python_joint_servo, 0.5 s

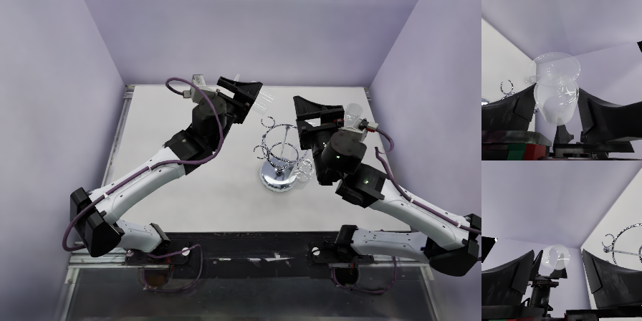R joints 59 54 60 -4 59 73, 261 -115 421, 100 2 0, 1 -27 -96, 86. L joints -49 74 72 1 -27 -75, 327 12 416, 93 -36 -2, -8 -27 96, 67. Camera -203 58 957, 51 -3 -86, -1 -100 3
right.servo_j([1.034, 0.939, 1.039, -0.067, 1.022, 1.276])
right.gripper.move(0.086)
left.servo_j([-0.847, 1.290, 1.253, 0.016, -0.471, -1.303])
left.gripper.move(0.067)

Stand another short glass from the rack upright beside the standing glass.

right.servo_j([1.207, 1.049, 1.112, -0.111, 0.930, 1.605])
left.servo_j([-1.028, 1.262, 1.245, -0.051, -0.925, -1.616])
left.gripper.move(0.054)
